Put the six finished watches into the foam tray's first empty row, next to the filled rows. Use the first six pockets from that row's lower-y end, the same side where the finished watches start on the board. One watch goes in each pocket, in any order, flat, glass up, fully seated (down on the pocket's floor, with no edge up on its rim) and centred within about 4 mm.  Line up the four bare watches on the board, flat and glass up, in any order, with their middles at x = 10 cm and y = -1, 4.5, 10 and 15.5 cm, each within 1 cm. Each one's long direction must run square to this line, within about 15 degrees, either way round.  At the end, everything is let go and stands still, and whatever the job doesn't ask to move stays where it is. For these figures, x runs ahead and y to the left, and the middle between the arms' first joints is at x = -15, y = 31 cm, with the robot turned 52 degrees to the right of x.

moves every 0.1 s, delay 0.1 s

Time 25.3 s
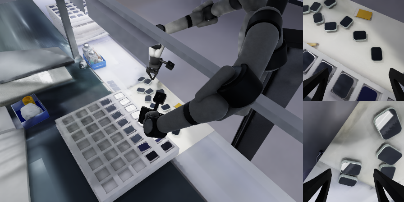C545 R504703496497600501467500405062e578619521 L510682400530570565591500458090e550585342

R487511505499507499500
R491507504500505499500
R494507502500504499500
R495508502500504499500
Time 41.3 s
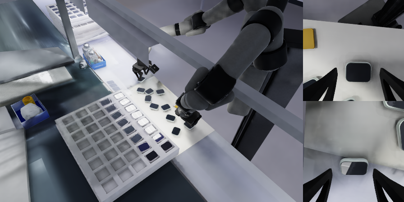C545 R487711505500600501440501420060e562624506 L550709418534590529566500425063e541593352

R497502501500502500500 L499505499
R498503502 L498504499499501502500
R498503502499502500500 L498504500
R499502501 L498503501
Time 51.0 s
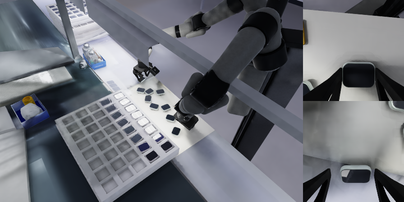C545 R488715505500600500439501421064e563626506 L548716417532590528566500425048e539598354

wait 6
R500495500
R500490500
R500486501
R500485506
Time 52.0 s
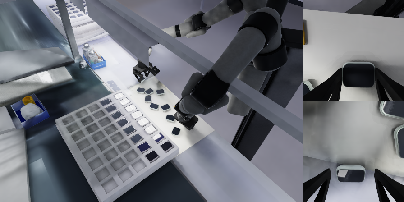C545 R488713503500600499440499420064e563625507 L548716417532590528566500425048e539598354

R501492505
R500497503
R501500503
R501500502
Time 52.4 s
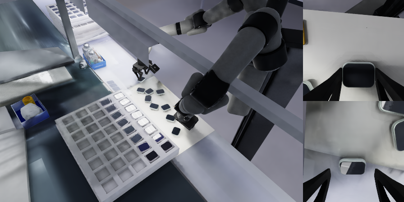C545 R488710504500600500440500420064e564624508 L548716417532590528566500425048e539598354

R501500502
R501500502
R501500502
R501500502
hold
R500502501
R501505501
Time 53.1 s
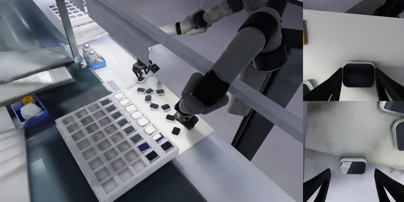C545 R488710504500600500439500420064e564624508 L548716417532590528566500425048e539598354

R500507500
R499507497
R500506495
R501507496
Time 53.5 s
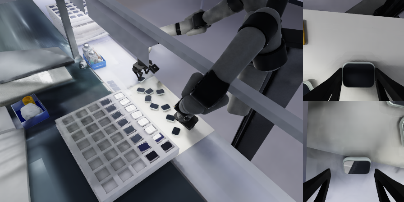C545 R488711506500600501438501421064e564624508 L548716417532590528566500425048e539598354

R501508497
R501508497
R501508496
R501506496
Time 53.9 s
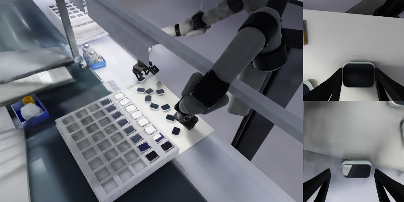C545 R488714506500600501438501421064e563625506 L548716417532590528566500425048e539598354

R501504496
R501503497
R501502498
R501502498
R501502498
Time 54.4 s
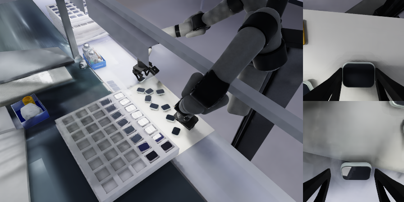C545 R488714506500600501438501421064e562625506 L548716417532590528566500425048e539598354

R500502498
hold
hold
hold
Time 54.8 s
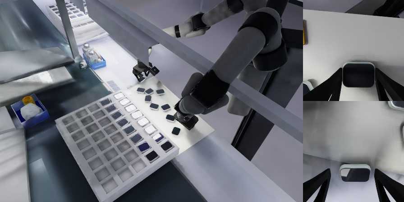C545 R488715505500600501439501421064e562625506 L548716417532590528566500425048e539598354

hold
R500500500500500500476
R500500500500500500476
R500500500500500500487
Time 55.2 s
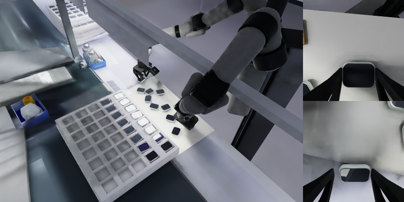C545 R488715505500600501439501421047e562625506 L548716417532590528566500425048e539598354

hold
hold
hold
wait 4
R500500500500500500526
